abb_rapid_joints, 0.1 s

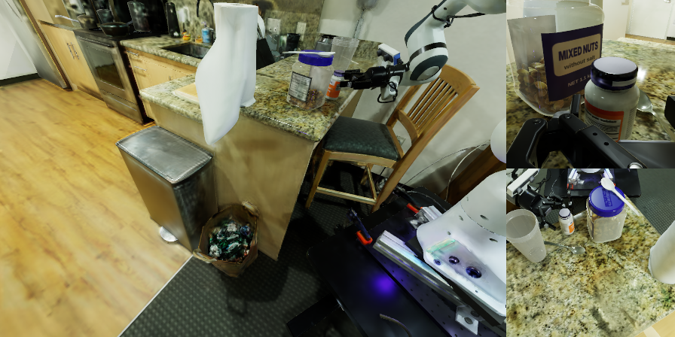R joints -33 24 -2 -118 82 95 37, 594 -97 69, 52 84 -18, 85 -52 1, 80. Camera 20 599 325, 64 -38 -67, -46 -88 6
MoveAbsJ [-32.8,23.6,-1.7,-118.3,82.3,95.3,37.0], vmax, fine, tool0;
g_MoveTo 80.4;

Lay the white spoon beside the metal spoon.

MoveAbsJ [-30.9,9.6,-3.4,-120.9,73.1,101.4,49.3], vmax, fine, tool0;
g_MoveTo 80.0;
